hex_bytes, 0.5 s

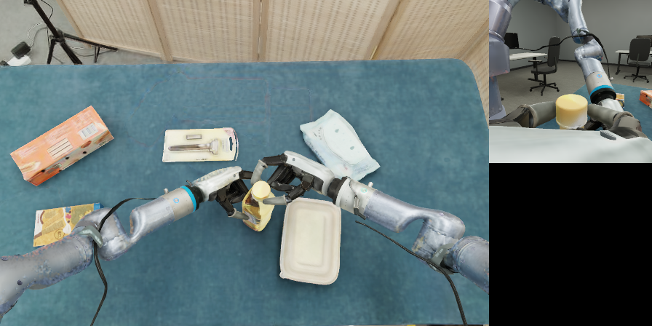R 30 659 207, -87 -2 -49, -49 0 87, 33, tips -14 99 110, -38 133 133, -35 78 85, -49 75 73, -66 69 67. L 17 771 213, 72 48 -50, 56 1 83, 56, tips -2 93 118, 18 142 139, 23 79 99, 39 77 85, 54 69 73. Camera 867, 0 93 38, 100 0 0

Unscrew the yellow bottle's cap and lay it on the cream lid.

82C80D80C8BC7F07F7FFF80080080080080080080080080080080080080080080080A8147DD86681F845EA0800800800800800800800800800800800800800800800
